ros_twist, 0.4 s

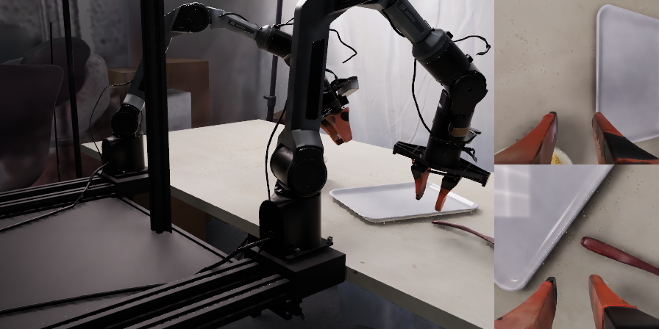R 282 -342 66, 12 26 -96, 31 -92 -22, 30. L 379 -35 108, 18 -48 -86, -33 -85 41, 28. Camera -560 -901 377, 59 77 -26, 79 -61 0

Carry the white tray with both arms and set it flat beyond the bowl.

right_twist: {linear: {x: -0.021, y: 0.053, z: 0.011}, angular: {x: 0.28, y: 0.02, z: -1.04}}
right_gripper: {position: 0.034}
left_twist: {linear: {x: 0.054, y: -0.131, z: -0.049}, angular: {x: -0.03, y: -0.12, z: 0.06}}
left_gripper: {position: 0.033}
